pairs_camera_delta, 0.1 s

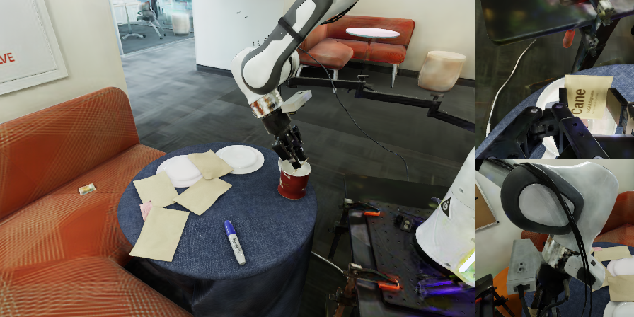R 182 8 817, 51 84 16, -50 45 -74, 45. Camera 579, 2 -83 -56

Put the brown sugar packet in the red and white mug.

position x=-4 y=+9 z=+20 rotation rx=+2.4 ry=-0.3 rz=+0.4 grip=-12
